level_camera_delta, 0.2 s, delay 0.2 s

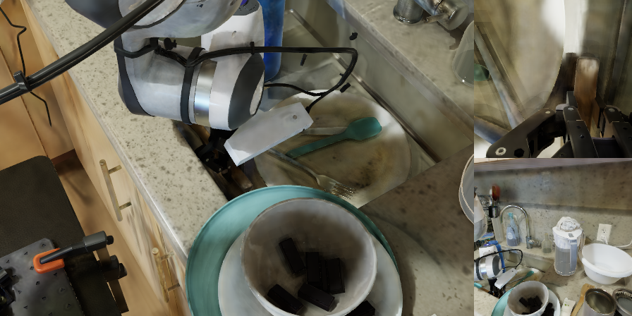R -7 870 590, 0 100 -9, -82 -5 -57, 21. Camera 884, 0 82 58, 100 0 0

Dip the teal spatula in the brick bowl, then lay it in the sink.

R500498498499500499516
